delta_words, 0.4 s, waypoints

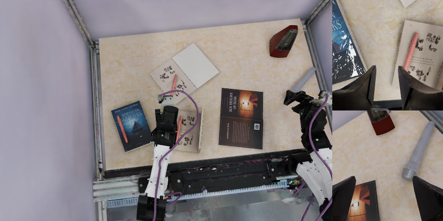R 582 1181 394, 17 29 94, 91 32 -26, 90. L 3 1229 286, -4 81 59, 100 0 7, 36. Camera 1370, 0 96 27, 100 0 0

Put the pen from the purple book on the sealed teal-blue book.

L right 56 down 58 near 9 tipnear 22 cw 14 tipleft 2 close 1
